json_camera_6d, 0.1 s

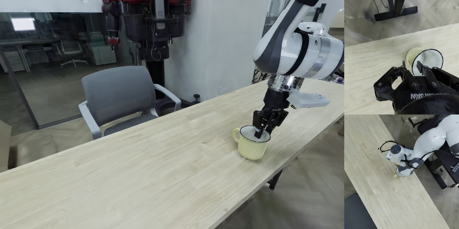R 319 70 598, -13 90 43, -92 6 -40, 42. Camera 432, -2 -87 -50
{"arm": {"position": [0.319, 0.070, 0.598], "rotation": [0.380, 0.440, -0.814, -0.916, 0.060, -0.396], "gripper": 0.042}}

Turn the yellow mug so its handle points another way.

{"arm": {"position": [0.319, 0.069, 0.599], "rotation": [0.381, 0.443, -0.812, -0.916, 0.060, -0.397], "gripper": 0.038}}
